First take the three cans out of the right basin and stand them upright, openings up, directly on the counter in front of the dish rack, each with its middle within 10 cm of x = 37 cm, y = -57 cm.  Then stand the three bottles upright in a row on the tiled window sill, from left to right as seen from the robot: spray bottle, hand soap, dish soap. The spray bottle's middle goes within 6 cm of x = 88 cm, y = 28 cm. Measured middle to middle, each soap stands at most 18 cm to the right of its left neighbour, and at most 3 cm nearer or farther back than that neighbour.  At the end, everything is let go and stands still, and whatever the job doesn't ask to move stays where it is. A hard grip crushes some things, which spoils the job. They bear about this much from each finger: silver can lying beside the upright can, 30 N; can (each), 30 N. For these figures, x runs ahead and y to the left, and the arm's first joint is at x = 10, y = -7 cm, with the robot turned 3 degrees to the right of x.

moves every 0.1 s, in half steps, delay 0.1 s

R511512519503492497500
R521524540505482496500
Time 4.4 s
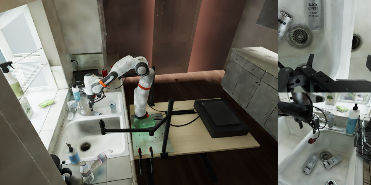C536 R388756533494599489512490401088e503646544

R535538562508472494500
R543546581509466492500
R546546585512466492500
R546544585512464492500
R547542583512464492500
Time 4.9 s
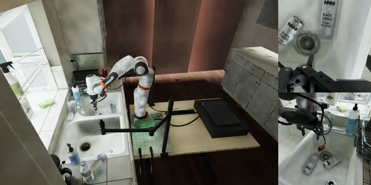C536 R394763543500600493527494404088e502646545

R545540580510464494500
R545542580510464494500
R544542583510462494500
R542540580510464494500
R542542580510464494500
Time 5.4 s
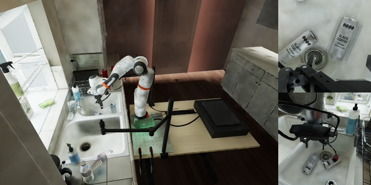C536 R403771557506600501546498411088e502646546

R543542581510462494500
R542540580510464494500
R543540581510464494500
R543540581510462494500
R541538578509464492500
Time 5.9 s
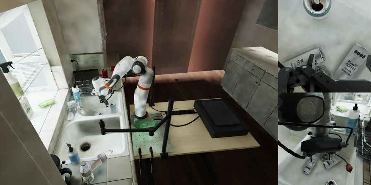C536 R411778571511599509564500423088e500647547

R539538577509464492500
R537536571508466494500
R532532565507470496500
R528526555506474498500
R521518540504480499500
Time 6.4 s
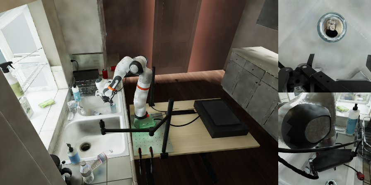C536 R418785584514598517578500437088e498647548

R516514534503484497500
R513512528502486499500
R512510529503486500500
R511510528503488500500
R512510527503488500500
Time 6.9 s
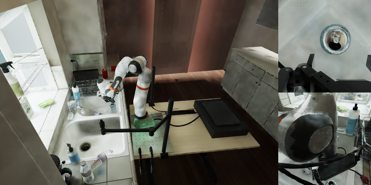C536 R420787589514597520583500444088e497647549

R511510525503488500500
R511510525503488500500
R510508521500492500500
R507504515500494500500
R505502512
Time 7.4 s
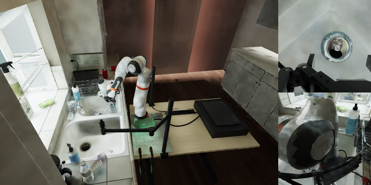C536 R422789592514596522585499447088e496647549

R501500510
R501500510
R501500510
R502500509
R502500506
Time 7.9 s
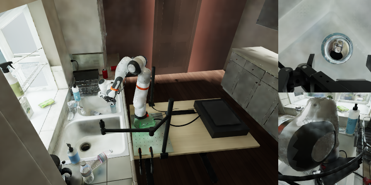C536 R422789592514596523586500448088e495647549

hold
hold
hold
hold
R500512500
R503528503
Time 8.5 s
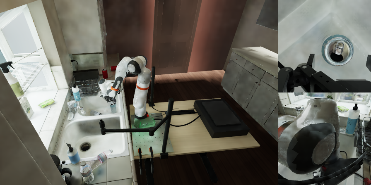C536 R423789593514596523586500449088e495647549

R505542506
R506548508
R505546509
R504540507
R501528507
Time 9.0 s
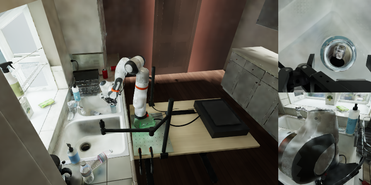C536 R424795594513597522587500451088e490648551

R500522506
R498520507
R498520507
R499522508501506502500
R499522508503506500500
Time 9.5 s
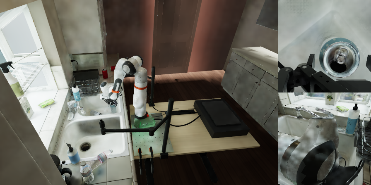C536 R424799594513597522587499451088e486648551

R500516506503506500500
R498512504503506500500
R495506504
R495504504
R495502504
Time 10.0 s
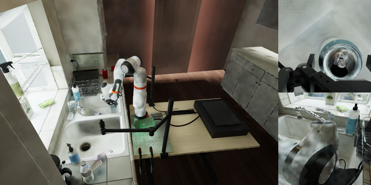C536 R425802595513597522587499451088e484649552

R495502504
R495502504503504500478
R495500504503502500478
R495500504500502500481
R497500503500500500492
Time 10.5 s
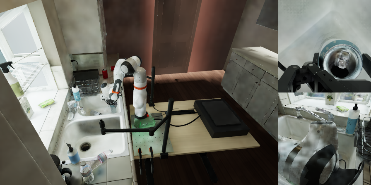C536 R425802595513597523586500449070e483649552

hold
hold
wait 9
R499472498
R497444497
R490398498500504497500
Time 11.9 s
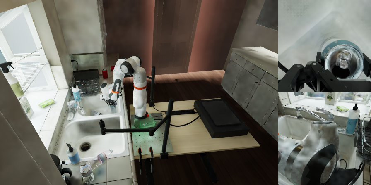C536 R424801596513597522586501449066e484649552

R483360496500506494500
R475352490499506496500
R476360484500506497500
R487406482
R497446484
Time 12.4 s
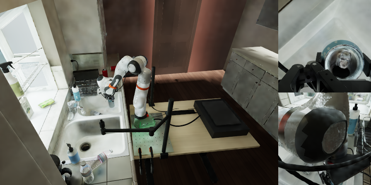C536 R419782597515596522583500444066e497647549

R505474485
R508488488
R507490489
R507488489
R504488489
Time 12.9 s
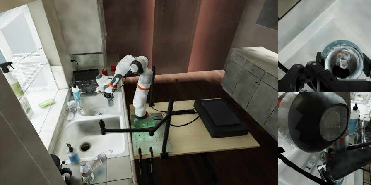C536 R419778596516596522583499444066e500647549

R502488493
R500492497
R500496500
hold
hold
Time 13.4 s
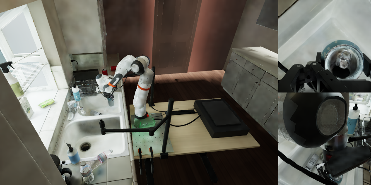C536 R420776595517596522583498444066e502647548

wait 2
R490476501500504497500
R482450500499508496500
R464410504500512494500
R450380509500516494500
R445366528500520494500
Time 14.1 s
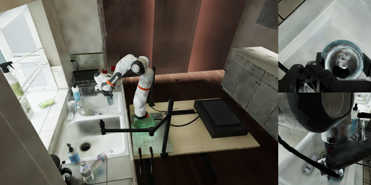C536 R418769595520596521581496441066e502647548

R444366548502524496500
R450380577503526497500
R454396600503526497500
R464426612503524497500
R469450615503522497500
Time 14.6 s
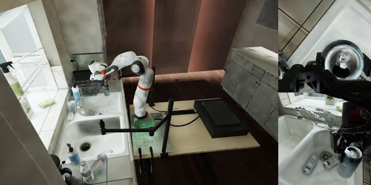C536 R410744603523596518572496430066e501647548

R473466613502520499500
R479484583503514497500
R480486585502512499500
R481486589502512499500
R483480601503514500500
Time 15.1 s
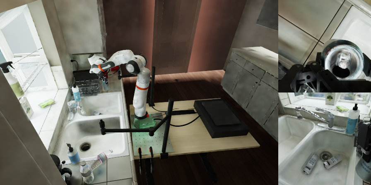C536 R407737617523596516565497424066e494647550

R486486585502512499500
R487490590502512499500
R484494595503512500500
R484492608504514499500
R487498590504512499500
